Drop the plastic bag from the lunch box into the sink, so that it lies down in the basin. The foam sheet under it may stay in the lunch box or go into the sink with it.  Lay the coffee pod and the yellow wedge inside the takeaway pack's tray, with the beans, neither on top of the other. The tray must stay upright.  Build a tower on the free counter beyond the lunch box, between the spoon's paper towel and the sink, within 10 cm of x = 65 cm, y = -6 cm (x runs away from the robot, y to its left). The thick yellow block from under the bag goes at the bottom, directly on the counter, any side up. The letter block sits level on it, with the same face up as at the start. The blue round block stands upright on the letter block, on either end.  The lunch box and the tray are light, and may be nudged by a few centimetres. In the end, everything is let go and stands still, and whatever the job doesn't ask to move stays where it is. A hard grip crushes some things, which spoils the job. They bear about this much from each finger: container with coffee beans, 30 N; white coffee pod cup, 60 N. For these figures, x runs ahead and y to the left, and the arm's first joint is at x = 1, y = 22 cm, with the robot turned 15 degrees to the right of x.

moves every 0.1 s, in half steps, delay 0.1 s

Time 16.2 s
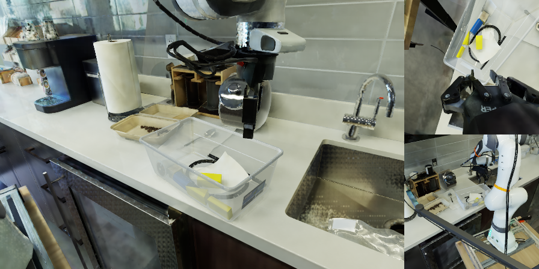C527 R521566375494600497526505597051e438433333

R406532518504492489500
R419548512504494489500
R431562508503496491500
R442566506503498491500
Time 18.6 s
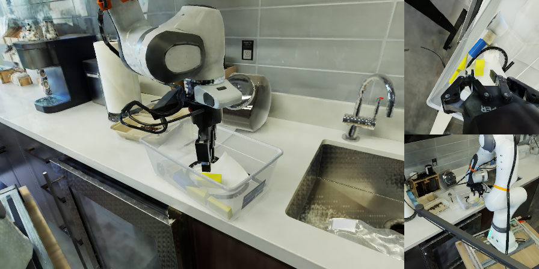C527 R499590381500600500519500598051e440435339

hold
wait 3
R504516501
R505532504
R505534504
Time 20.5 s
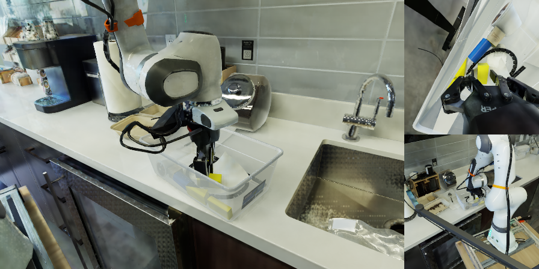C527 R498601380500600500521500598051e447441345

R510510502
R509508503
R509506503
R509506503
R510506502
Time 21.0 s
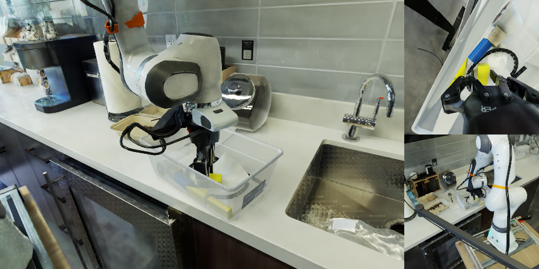C527 R498601380500600500521500598051e447442345

R508506501
R504504500
hold
hold
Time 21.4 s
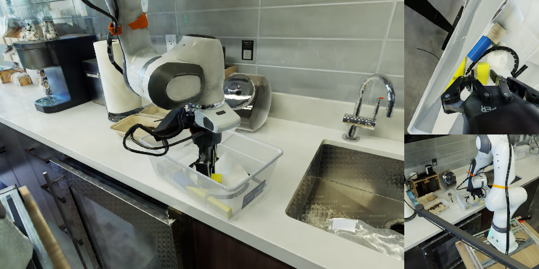C527 R499602380500600500521500598051e448442346

hold
hold
hold
hold
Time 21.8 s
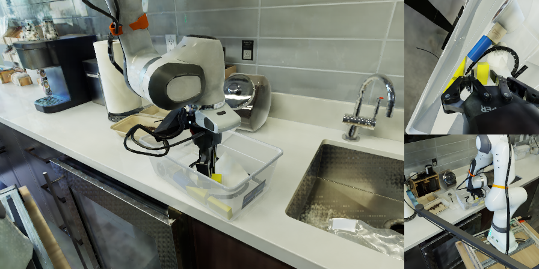C527 R499602380500600500521500598051e449443346

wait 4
R498498499498500499460
R498498499498500499460
R498498499498500499460
R498498499498500499462
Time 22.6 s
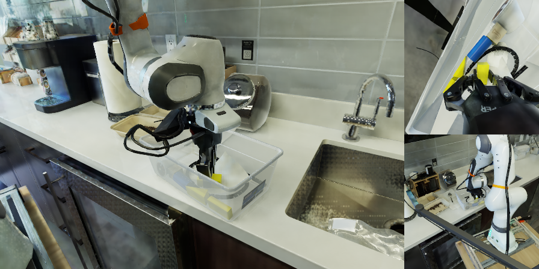C527 R499602380500600500520500598034e448443346

R499498497498500499470
R499498497500500500470
R499498497500500500470
hold
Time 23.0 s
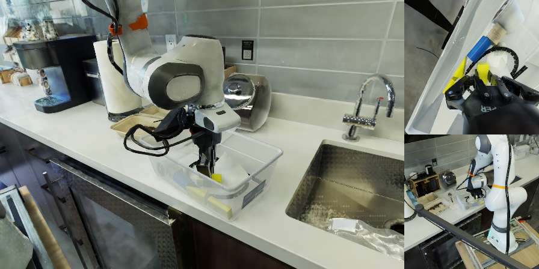C527 R499602381500600500520500598030e448442346

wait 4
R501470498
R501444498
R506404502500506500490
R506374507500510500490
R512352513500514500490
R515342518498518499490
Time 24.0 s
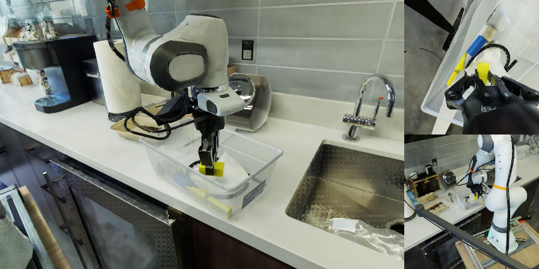C527 R501591381500600500523500597030e442437341

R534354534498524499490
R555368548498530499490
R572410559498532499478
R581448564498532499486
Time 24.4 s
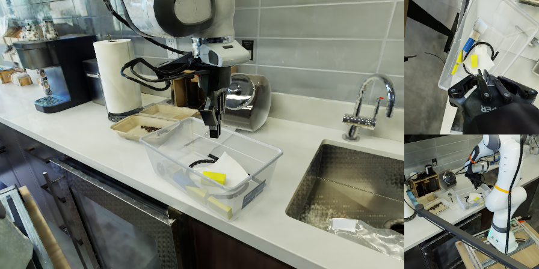C527 R506568386500600501534499594010e432430332

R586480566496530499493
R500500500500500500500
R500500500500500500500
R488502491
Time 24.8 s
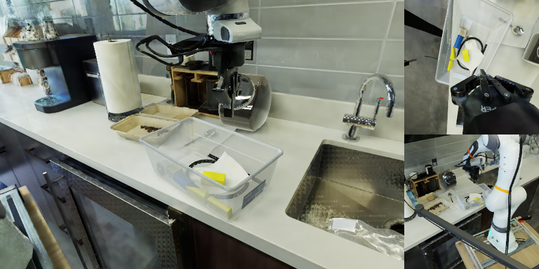C527 R513562391501600501543499590000e432430333

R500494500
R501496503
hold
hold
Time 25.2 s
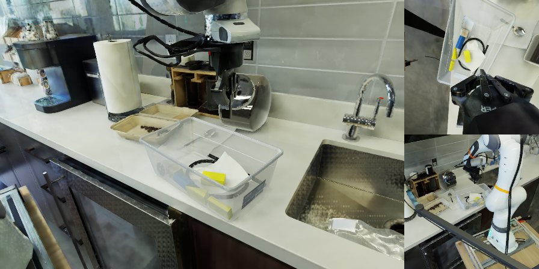C527 R512561390501600502543498590000e431430332

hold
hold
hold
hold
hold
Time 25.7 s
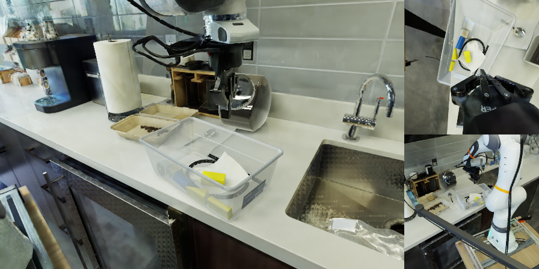C527 R512561390500600501543499590000e431430332

hold
R494528493501496498540
R482554485500490500540
R480560484500490500540
R477574481498488499540
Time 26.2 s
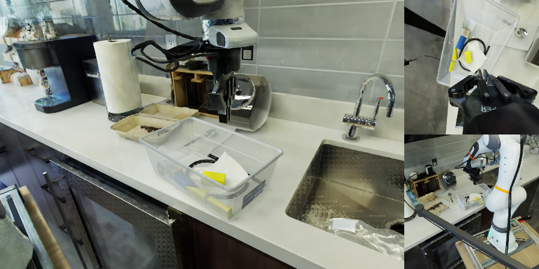C527 R510564389501600502541498591017e432430333

R479584482498488499530
R477588481497488501521
R483572487499490502512
R486564491499492502500
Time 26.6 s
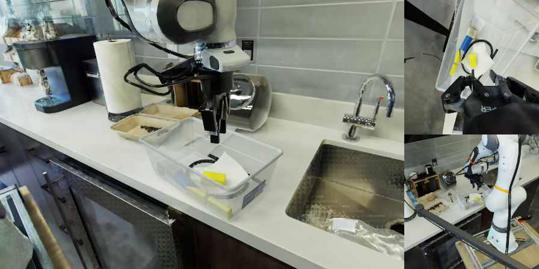C527 R506575385501600501536499593051e434431335

R491554495500492500500
R491550497502494501500
R491546497
R492542499501496503500
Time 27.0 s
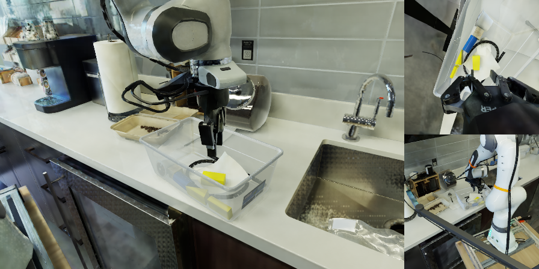C527 R504581383502600500532499595052e436433337

R493536502
R497532503
R497530503501498503500
R497530503
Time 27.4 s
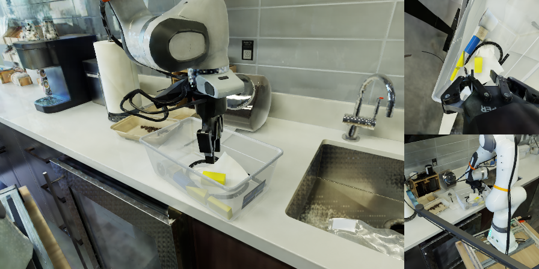C527 R503585382502600500530500595052e438434339

R497530503502498501500
R499526504
R498522506
R500516506
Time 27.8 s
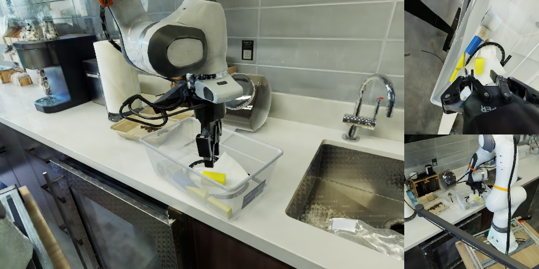C527 R502587381502600500529499596052e439435340

R502514507
R502512507
R502512507
R502512505
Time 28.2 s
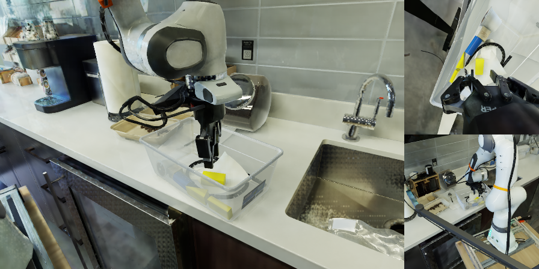C527 R502588381502600500529499596052e439435340

R505510504
R506506502
R507502505
R507498505
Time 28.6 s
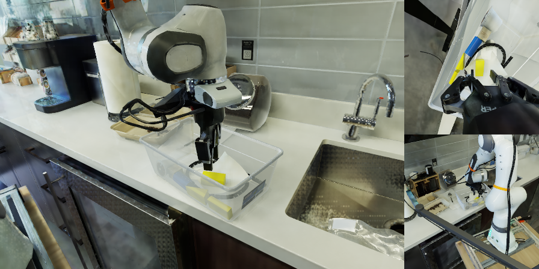C527 R501589382501600501529499596052e440436341

R503498503
hold
hold
hold
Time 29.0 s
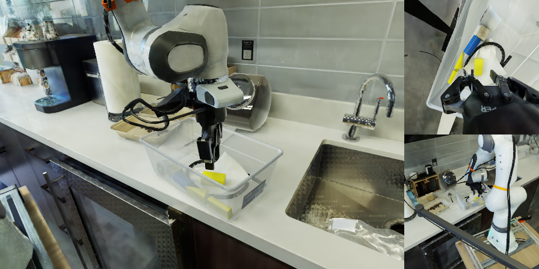C527 R502589382502600501529499596052e441436341

hold
R499518502
R501534503
R503534503
R507540505
R509538505
R511536506
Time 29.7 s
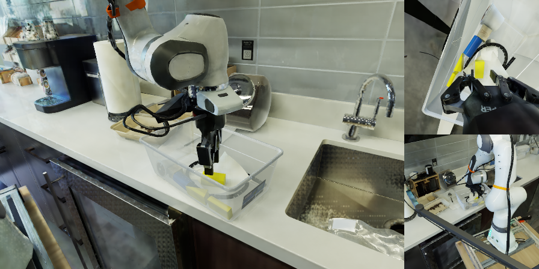C527 R502594382500600500529500596052e443438343

R511532506
R507526505
R506522502
R504520500
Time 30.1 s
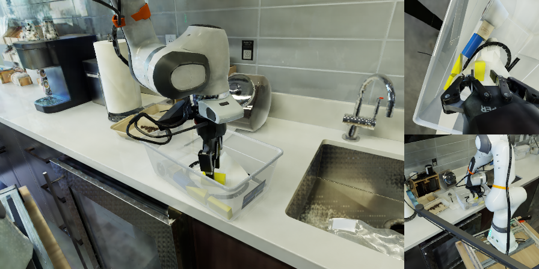C527 R502598383500600500529500596052e446441346

R504516500
R503514497
R501512496
R501508496
